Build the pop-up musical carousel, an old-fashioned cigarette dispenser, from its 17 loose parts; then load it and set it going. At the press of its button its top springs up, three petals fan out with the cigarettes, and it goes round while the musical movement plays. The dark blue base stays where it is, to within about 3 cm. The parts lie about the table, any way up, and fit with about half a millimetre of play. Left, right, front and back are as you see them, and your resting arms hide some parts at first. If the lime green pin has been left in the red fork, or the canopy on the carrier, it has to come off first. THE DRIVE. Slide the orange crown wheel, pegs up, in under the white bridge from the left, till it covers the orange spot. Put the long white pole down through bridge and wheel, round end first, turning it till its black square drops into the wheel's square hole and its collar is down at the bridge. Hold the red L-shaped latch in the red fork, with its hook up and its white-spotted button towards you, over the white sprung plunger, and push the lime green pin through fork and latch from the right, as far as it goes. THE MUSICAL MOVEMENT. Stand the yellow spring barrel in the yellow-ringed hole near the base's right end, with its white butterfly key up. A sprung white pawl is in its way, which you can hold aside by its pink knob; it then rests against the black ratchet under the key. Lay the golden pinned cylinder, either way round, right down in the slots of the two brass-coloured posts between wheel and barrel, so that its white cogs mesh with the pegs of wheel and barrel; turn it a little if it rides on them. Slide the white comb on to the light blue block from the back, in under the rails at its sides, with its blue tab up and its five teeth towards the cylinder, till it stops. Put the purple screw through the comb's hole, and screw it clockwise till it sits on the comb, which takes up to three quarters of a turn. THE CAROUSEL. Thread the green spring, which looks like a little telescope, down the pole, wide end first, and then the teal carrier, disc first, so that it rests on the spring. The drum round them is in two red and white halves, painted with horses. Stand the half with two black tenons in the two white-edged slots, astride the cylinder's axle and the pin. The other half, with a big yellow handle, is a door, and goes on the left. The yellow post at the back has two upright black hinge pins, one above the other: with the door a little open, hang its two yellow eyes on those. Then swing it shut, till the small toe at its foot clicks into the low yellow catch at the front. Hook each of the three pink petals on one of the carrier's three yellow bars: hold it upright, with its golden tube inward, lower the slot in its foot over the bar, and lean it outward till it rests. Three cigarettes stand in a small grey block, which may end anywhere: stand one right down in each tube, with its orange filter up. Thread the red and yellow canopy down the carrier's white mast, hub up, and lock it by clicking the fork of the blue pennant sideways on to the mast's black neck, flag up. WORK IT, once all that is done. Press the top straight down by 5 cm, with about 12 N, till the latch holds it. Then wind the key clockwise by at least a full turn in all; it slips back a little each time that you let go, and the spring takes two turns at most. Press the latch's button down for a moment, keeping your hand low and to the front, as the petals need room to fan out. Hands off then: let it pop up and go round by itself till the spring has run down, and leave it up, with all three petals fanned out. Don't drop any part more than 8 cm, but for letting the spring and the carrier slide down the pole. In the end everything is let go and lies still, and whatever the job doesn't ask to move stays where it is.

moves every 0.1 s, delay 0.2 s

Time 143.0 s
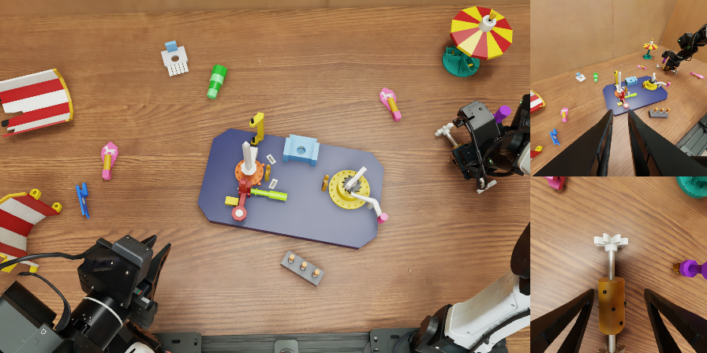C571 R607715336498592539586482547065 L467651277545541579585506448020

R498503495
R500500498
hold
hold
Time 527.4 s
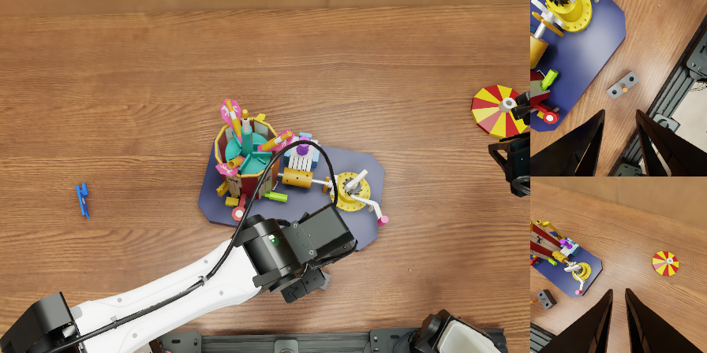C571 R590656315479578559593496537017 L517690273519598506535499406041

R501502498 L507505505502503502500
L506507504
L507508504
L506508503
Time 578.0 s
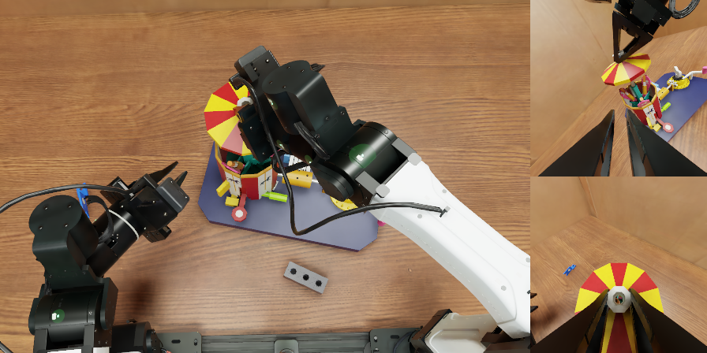C571 R494647329450561561577500564026 L471653305556527578560551438016

R500521497496501495490
R500520498496501496490
R499520498496501496490
R500520498496501496490
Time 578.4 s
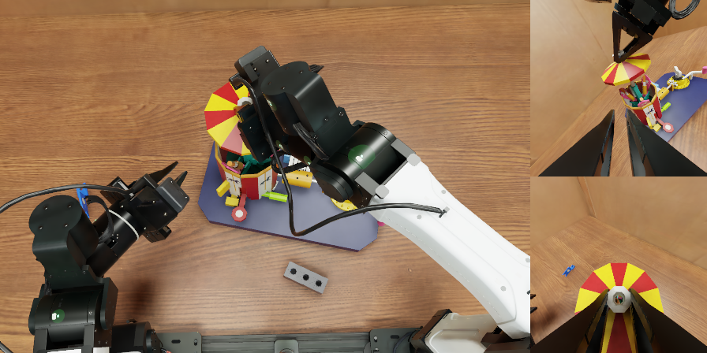C571 R494647329450561562578499563026 L471653305556527578560551438016

R500514498496496496490
R501508499497491496490
R500501499497487496490
R498495499498484497490
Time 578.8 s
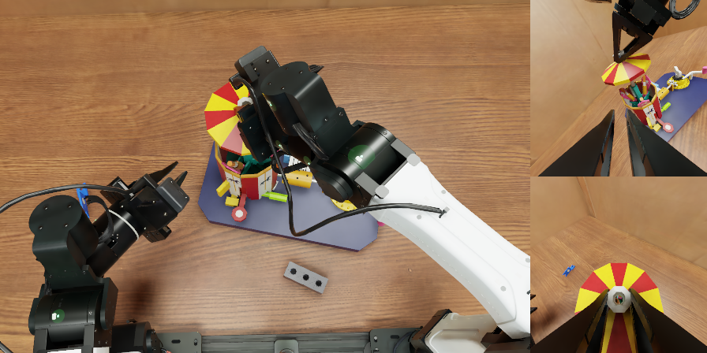C571 R494648329450562561577499564026 L471653305556527578560551438016

R494489499500482498490
R494484499501482499490
R494480499502481500490
R494478500503481501490
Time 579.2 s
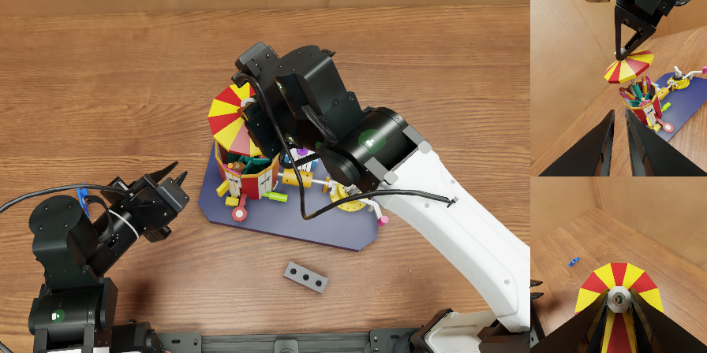C571 R496646328445566551568499574026 L471653305556527578560551438016

R494477500503485502490
R493477500504490503490
R493477500504493503490
R495478501503496503490
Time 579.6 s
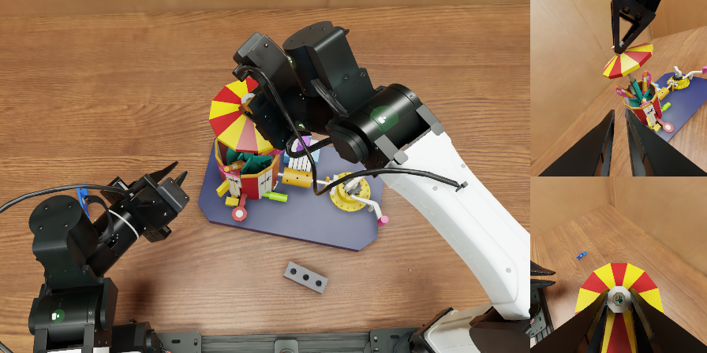C571 R496643328439567543558499582026 L471653305556527578560551438016

R495482502503497502490
R496487503503497503490
R496490503503497502490
R496491503502497502490
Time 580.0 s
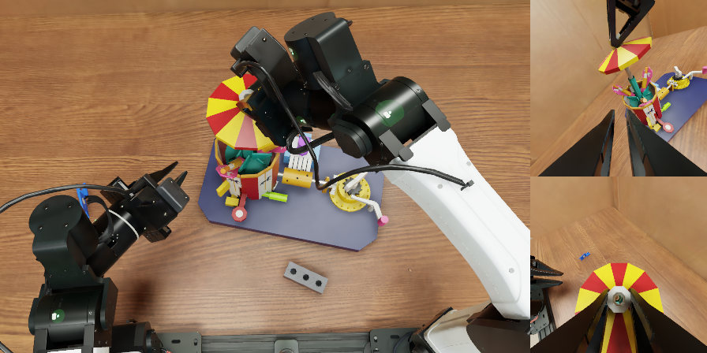C571 R495640327439566543556499583026 L471653305556527578560551438016

R496491503502498502490
R496491503502498502490
R496491503502498502490
R496491503502498502490
R497491502502498502490
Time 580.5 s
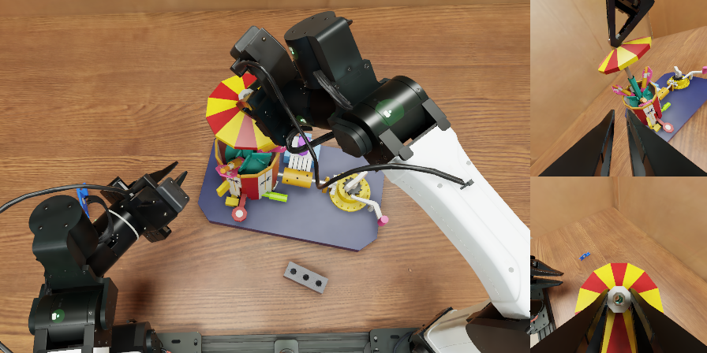C571 R495640328438566542556499583026 L471653305556527578560551438016

R498491501502499502490
R499491500502499502490
R499491500502499502490
R500492500
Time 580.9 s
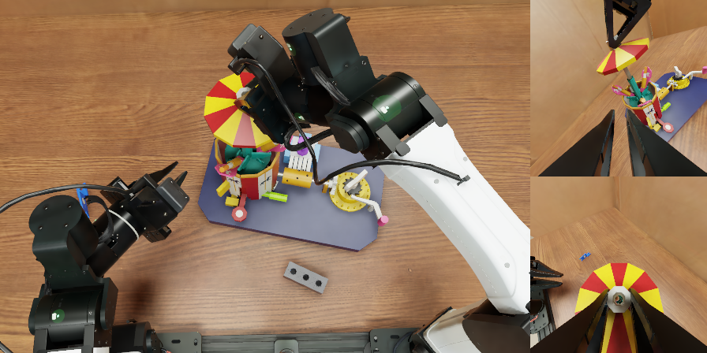C571 R494640328438566542555499584026 L471653305556527578560551438016

R500494500
R500496500
R500496500
R500496500
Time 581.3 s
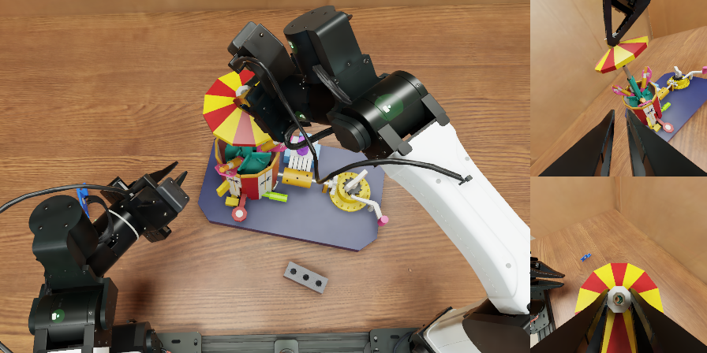C571 R494639328437565542554499584026 L471653305556527578560551438016

R500497500
R500498499
R501498499
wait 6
R499499497501500499490
R497499495502499499490
R496499495502499498490
R496500495502499497490
R496502495502499497490
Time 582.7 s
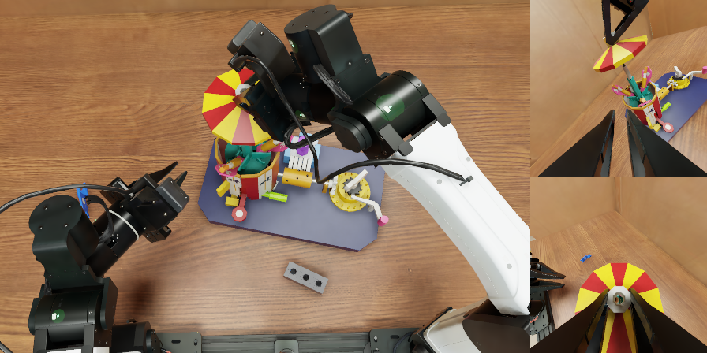C571 R494638328436564542554498584026 L471653305556527578560551438016

R497502496
R499503498
R499503498
R499503498
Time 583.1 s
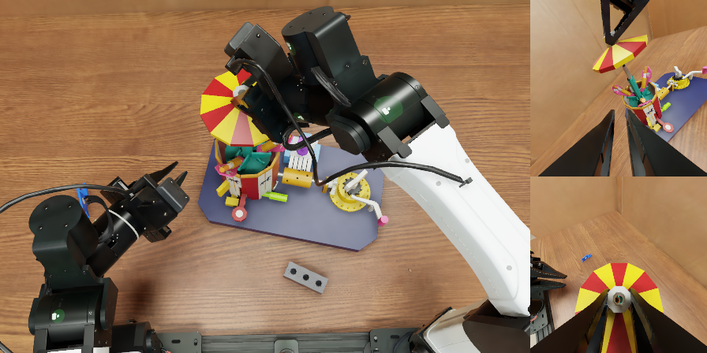C571 R493638328436564542553497585026 L471653305556527578560551438016

R499503498
R499503498
R499503498
R499503498
R500503499
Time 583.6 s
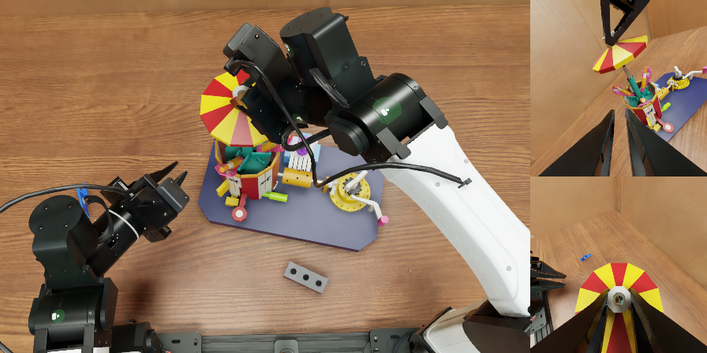C571 R493638327437565543553496585026 L471653305556527578560551438016

R501503499
R501502499
R500503499
R500503499
R500503499
hold
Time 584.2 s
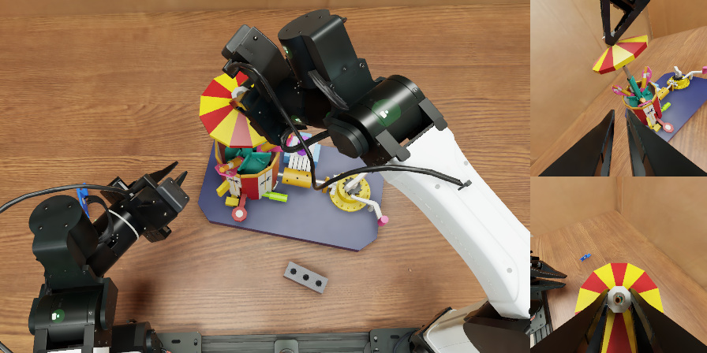C571 R493638327437565543553495585026 L471653305556527578560551438016

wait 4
R499501499
hold
R499501499
R500501500
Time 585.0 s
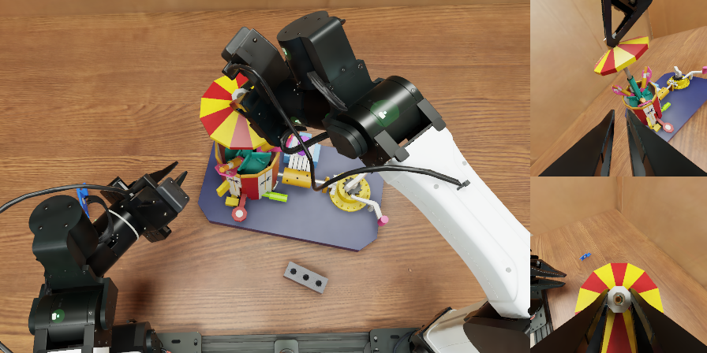C571 R493639327438566543553495585026 L471653305556527578560551438016

R500501501
R500502501
R500502501
R500503501
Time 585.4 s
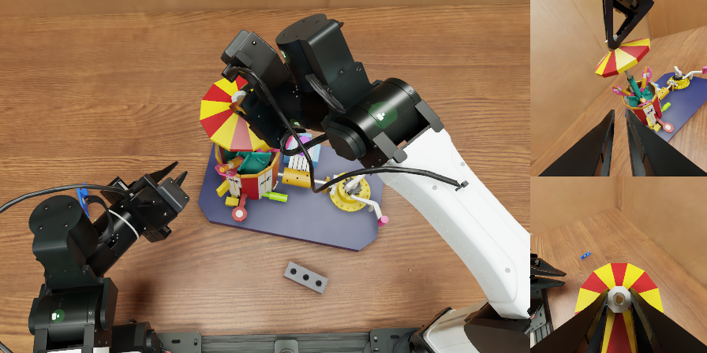C571 R493640327438566542553495585026 L471653305556527578560551438016

R500504501
R500505501
R500506500
R500506500
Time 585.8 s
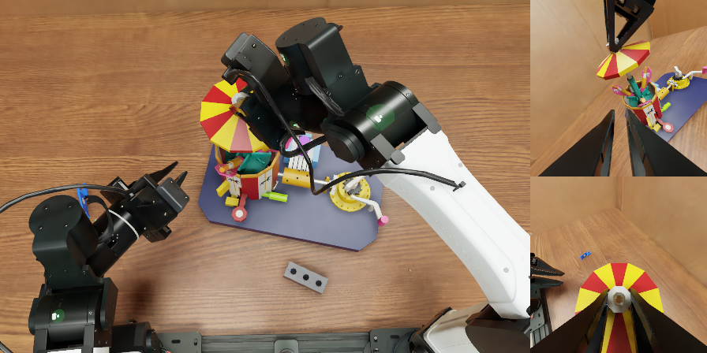C571 R493642327438566542553495585026 L471653305556527578560551438016

R501506500
R500503501
hold
hold
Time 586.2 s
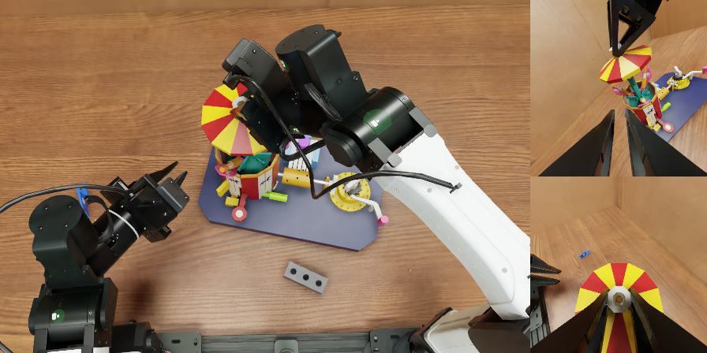C571 R493644326438566542553495585026 L471653305556527578560551438016

hold
R500500501
R500502501
R501505500
R500506500
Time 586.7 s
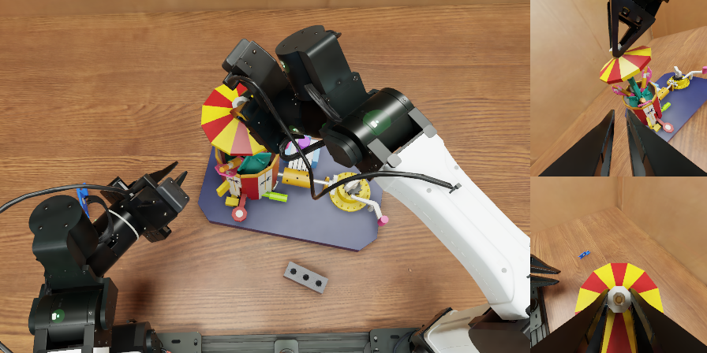C571 R493644327437565543553495585026 L471653305556527578560551438016

R501506500
R501506501
R501507500
R501509501
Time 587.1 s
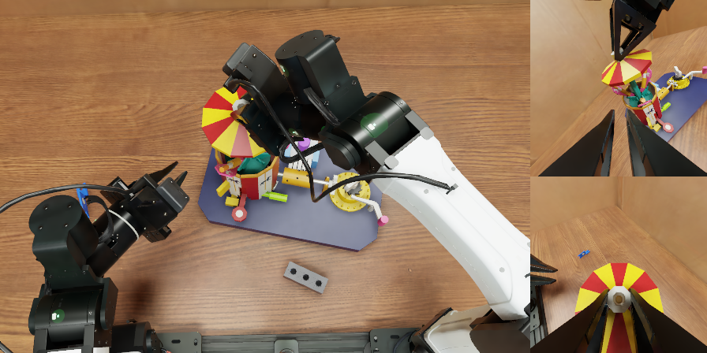C571 R493646327437565543553495585026 L471653305556527578560551438016

R501510500
R501510501
R501507500
R501507500
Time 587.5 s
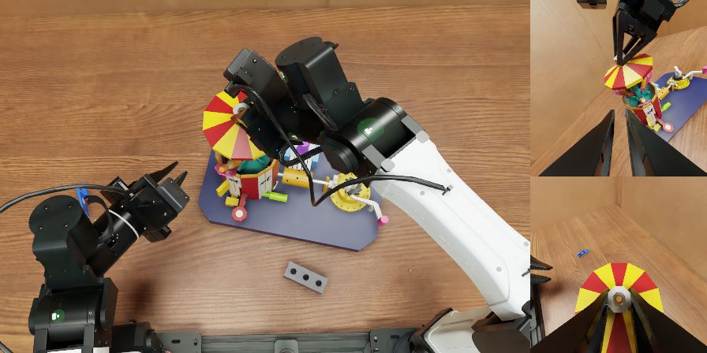C571 R493650327437565543553495585026 L471653305556527578560551438016

R501506500
R500506500
R500506501
R500507501
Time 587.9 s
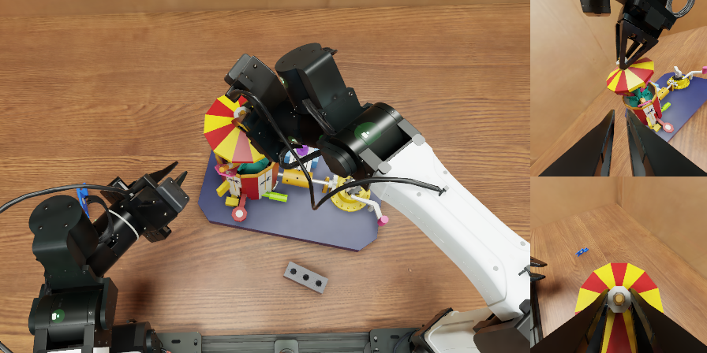C571 R493652327437565543553495585026 L471653305556527578560551438016

R501505500
R501503500
hold
hold
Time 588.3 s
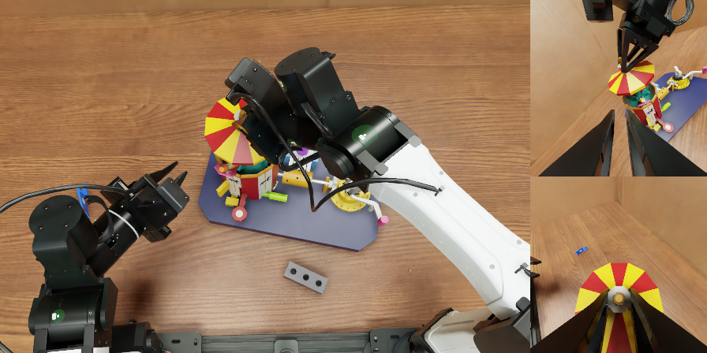C571 R493654327438566543553495585026 L471653305556527578560551438016

hold
R500499500500501501514
R501499500500501501512
R501500500500501500511
R500502500
R500503501
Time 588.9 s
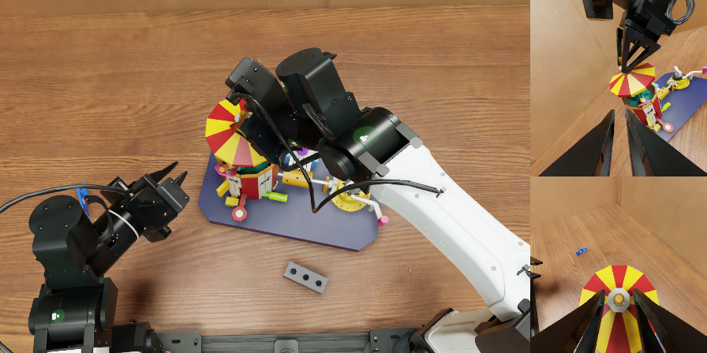C571 R493653327437564543553495585037 L471653305556527578560551438016

R500503500
R505498498 L491507506497495499500
R511494495 L482514512494490498500
R517485491 L473523517490485496500
R522477489 L465530520487481495500
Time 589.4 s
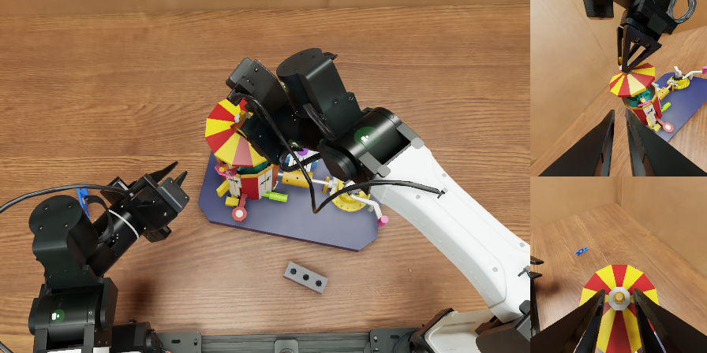C571 R494653326438566542553495585037 L470654306555528578561550439016

R517480494 L473527515489484496500
R522481493502500503500 L473528512489485495500
R528483490501500504500 L471528511489484495500
R529486488501499504500 L472528510489484495500
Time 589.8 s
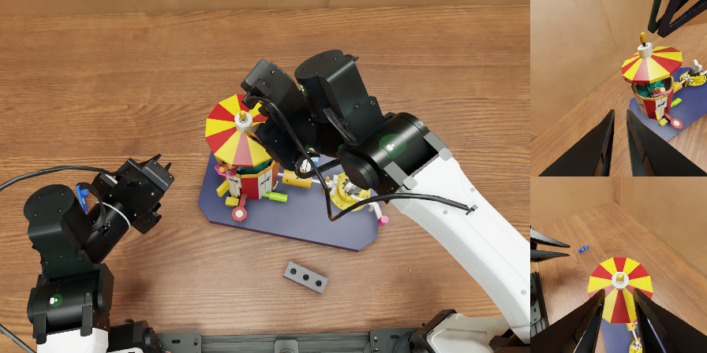C571 R500648322438565544555495583037 L462659310545534583571542444016

R530487484502499506500 L472530508489484495500
R531493481501498506500 L471529507490484495500
R531496481501498506500 L470529506490484496500
R530496479502498507500 L470531504489483495508
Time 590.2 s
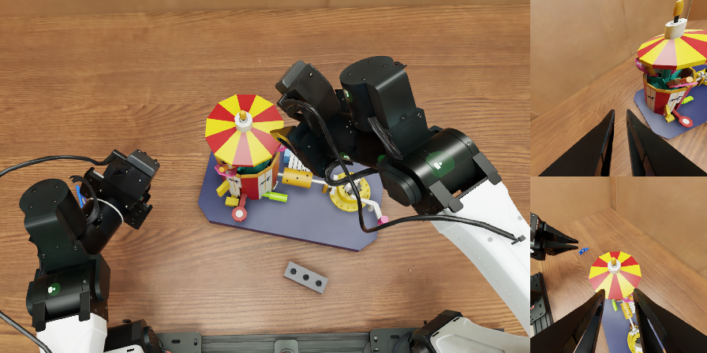C571 R511643318437561548558497581037 L455665314534540585580534452016

R530500476503498508500 L469531502490483495508
R527501477503498508500 L470530501490483495500
R525503474504498508500 L470530500490483495500
R524506473504498508500 L470531499490483495500
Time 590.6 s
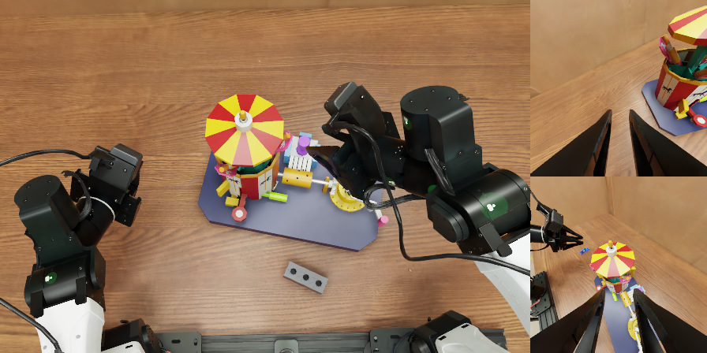C571 R523643311434555552562499579037 L446672315523547585588526461024

R522509473504498507500 L471531497490483495500
R520512473505498507500 L471531495490483495508
R518517472506498507500 L470531494490483495508
R516519473506498507500 L471530493491483495500
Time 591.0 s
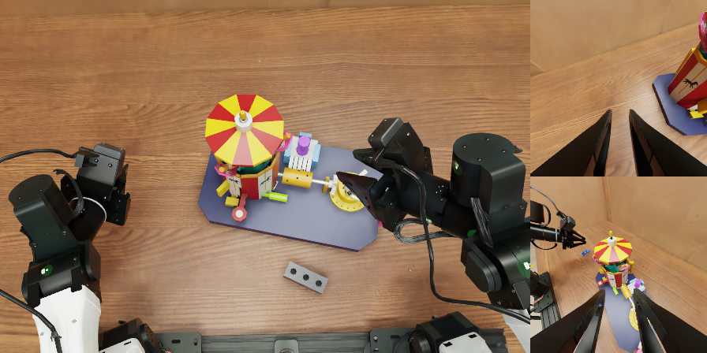C571 R532645302432546557564500577037 L439679316513554583594520472028

R513522474507497507500 L472531491491483495505
R510525475507497507500 L472531489491482495505
R508528476506497506500 L473531489491483495500
R502517484504496504500 L470533486490481494500
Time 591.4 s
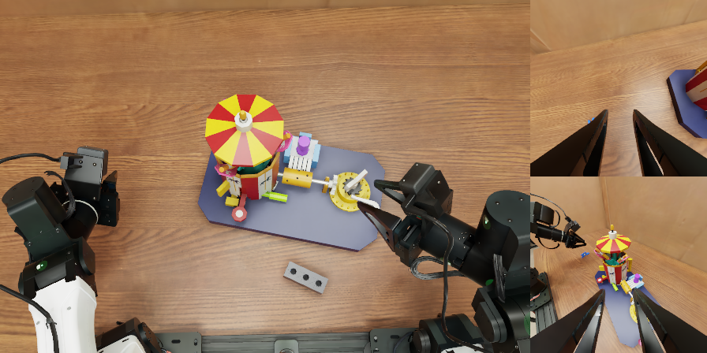C571 R539653293431535564567498574037 L431685314503560580598514486035

R498505492503495502500 L468536483489479494500
R497500497501496501500 L476530485491483495500
R498500499501497500500 L476531483491483495500
R498501499 L474532481491481495500
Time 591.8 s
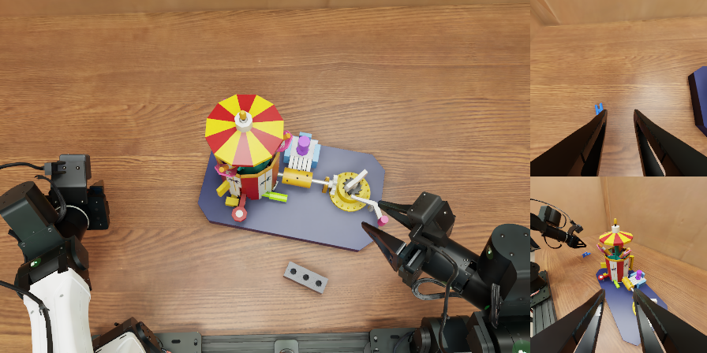C571 R540657289430531564567498574037 L423693312493567574600508501035

L478529482492484495500
L481528482492485495500
L483525483493486496500
L484526483493486496500
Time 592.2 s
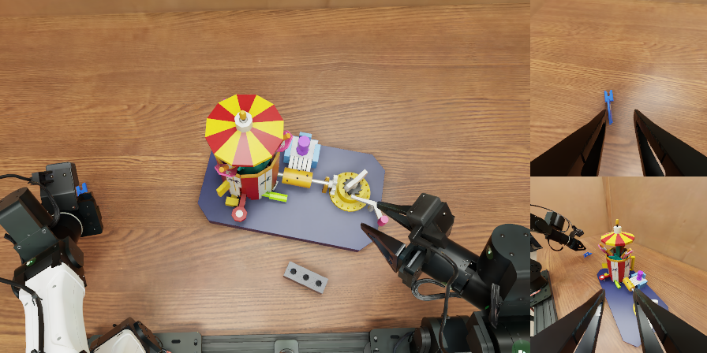C571 R540657289429530563565497576037 L417699308486572568599505515035

L489524489495490497500
L493522495496493498500
L496520498497495498500
L498519497497496499500
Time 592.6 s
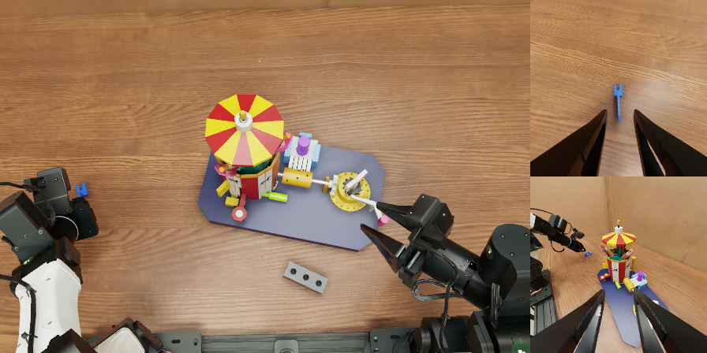C571 R540657289428530563565496576037 L413704308482574564597503523035

L500518497497497499500
L500518497496497498500
L501518498496498498500
L501515499497498499500
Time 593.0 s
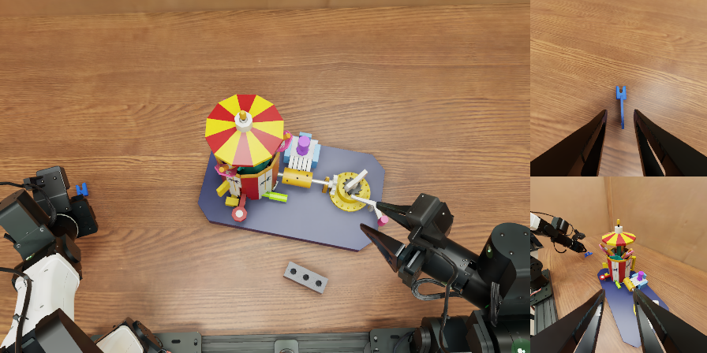C571 R540657289428530563565497576037 L411707309481575564597503525035

L501511498
L502509496
L502508495498498499500
L502508495498498499500
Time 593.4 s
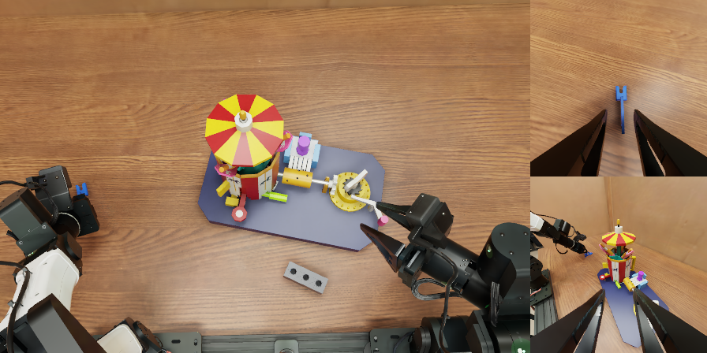C571 R540657289428530563565497576037 L411708310481575563597503525035

L502508495
L502509495498498499500
L503508495
L502506496
L501502498
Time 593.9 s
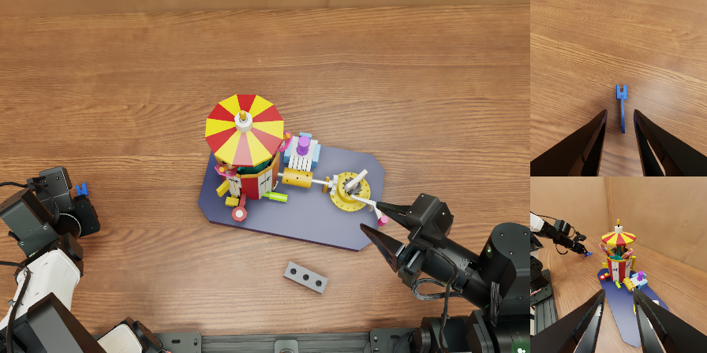C571 R540657289428530563565497576037 L412710309481576562597502526035

hold
hold
hold
L500504504500500502500
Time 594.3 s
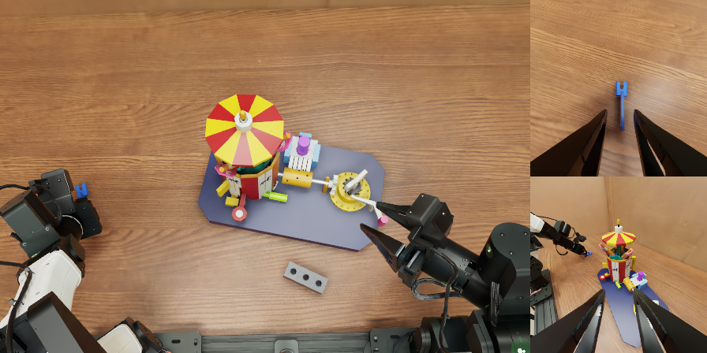C571 R540657289428530563565497576037 L412710308481576562596502527035

L500507507
L500511506500500502500
L500511504500499502500
L500508502
L499506502
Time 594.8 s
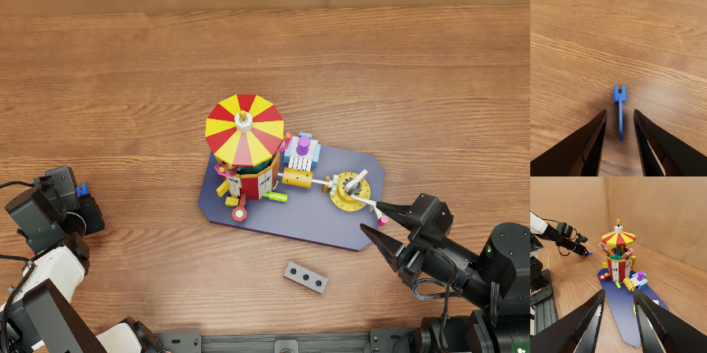C571 R540657289428530563565497576037 L412713311479574563596505526035

L498506503
L498506505
L498505505
L498502503
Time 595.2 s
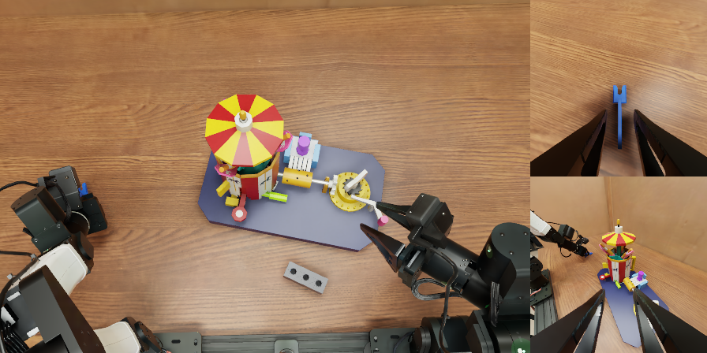C571 R540657289428530563565497576037 L412715312478575563596506527035

L497499503
L498497503
L498498503
L498497503
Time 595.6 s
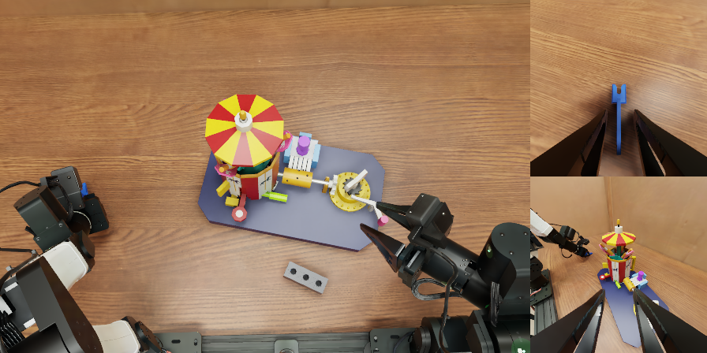C571 R540657289428530563565497576037 L412716312478575562596506527035

L498497503
L498497503
L498497503
L498497503
L498497503
L498498503
L498498503
L499498502
L499498501
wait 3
L500500500500500500464
L500500500500500500464
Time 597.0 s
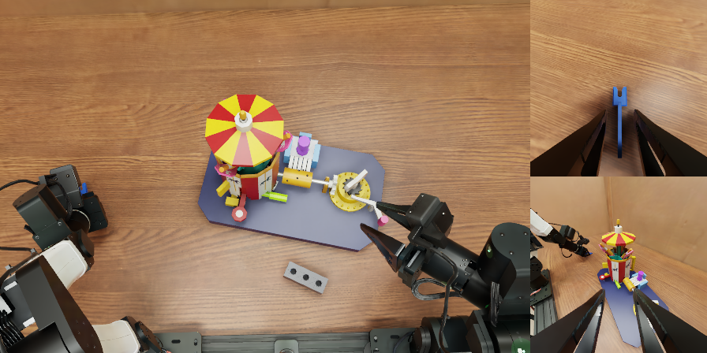C571 R540657289428530563565497576037 L411716313478575562596506527035

L500500500500500500488
hold
hold
hold
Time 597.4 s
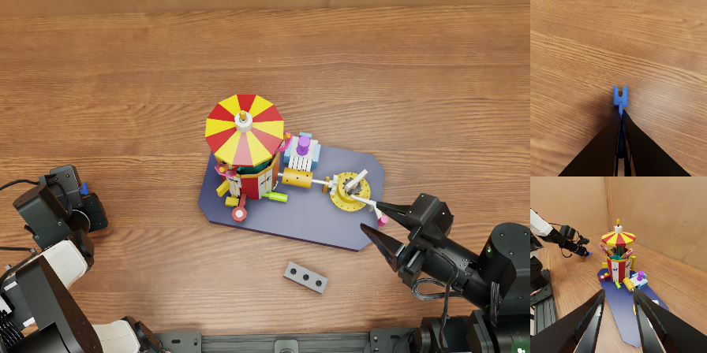C571 R540657289428530563565497576037 L411716313478575562596506527003

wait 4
R495497506502499499500 L500490500
R490496513504497498500 L500481500
R485496520505496497500 L502467501
R482496524506496496500 L503455504503501502497
R485497520505497496500 L502458506504502502497
R484496522506498495500 L508460505504504502497
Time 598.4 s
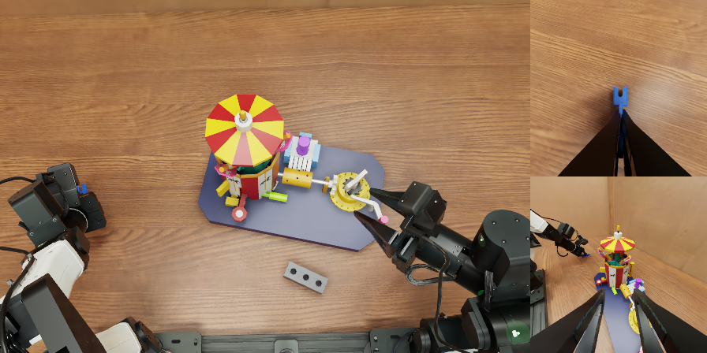C571 R536655296426527562561489578037 L413709311480578560596505526003

R482490525510497495500 L517464503503506501497
R479486529512496495500 L523461502503508501497
R485484520510497496500 L515468505503506502497
R484477521512497497500 L517469505503507502497
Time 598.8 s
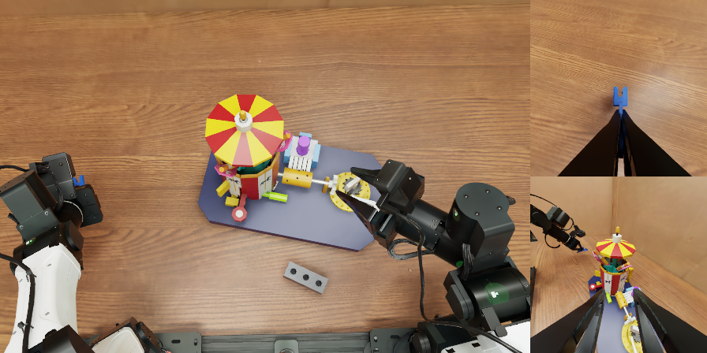C571 R530657304425528560557483580037 L417698311483577561598505521003

R480471524515496498500 L522470502501508501497
R476470529517494498500 L527465501502509501497
R483477520512496498500 L517470503504506502497
R490481509508497499500 L519472503503507501497
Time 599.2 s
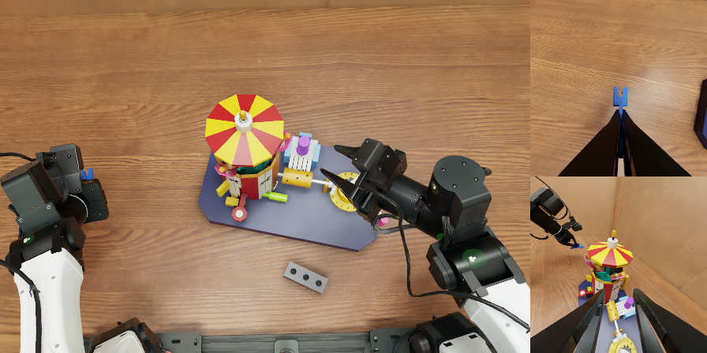C571 R524655313423525559554473580037 L425688312488577562599505513003

R494479502507498500500 L524474500501508500497
R495478500507498501500 L530468501502510500497
R495479500506499501500 L520472502503507501497
R495480500506499501500 L521473502503506500497
